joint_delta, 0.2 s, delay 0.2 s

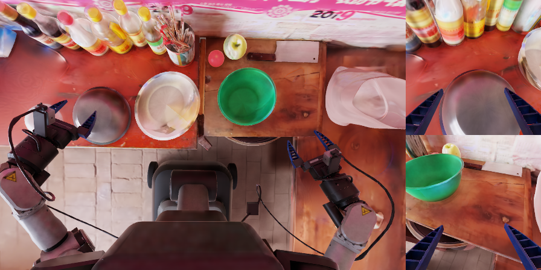R joints 36 -27 -33 -107 81 -55 16, 248 -411 97, 77 31 -56, 36 -93 -1, 102. L joints 15 26 34 -115 -111 -71 -49, 343 373 121, 70 -31 -64, -34 -94 9, 102. Camera 306 -4 827, -6 -5 -100, 1 -100 5

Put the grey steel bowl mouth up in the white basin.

L361513322573310557399500
